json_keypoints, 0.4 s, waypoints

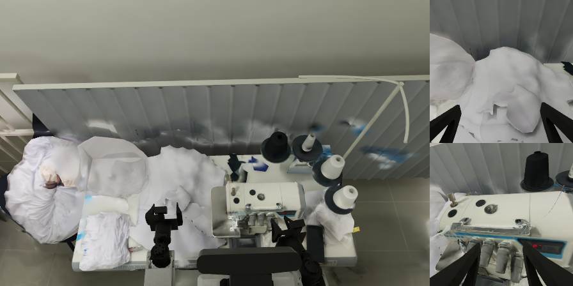R 362 -167 156, 90 27 -35, 20 -96 -21, 49. L 451 257 80, 94 3 -34, 2 -100 -2, 89. Camera 66 53 1250, 49 0 -87, -2 -100 -1
{"right": {"points": [254.2, -199.2, 197.9, 355.0, -134.2, 163.1, 368.9, -200.5, 148.5]}, "left": {"points": [337.6, 253.8, 120.1, 451.8, 202.5, 78.6, 449.3, 312.0, 80.8]}}

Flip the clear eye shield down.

{"right": {"points": [261.8, -170.2, 213.7, 350.6, -94.9, 173.0, 372.9, -147.0, 165.4]}, "left": {"points": [337.5, 252.7, 117.9, 451.7, 201.5, 76.4, 449.1, 310.9, 78.6]}}
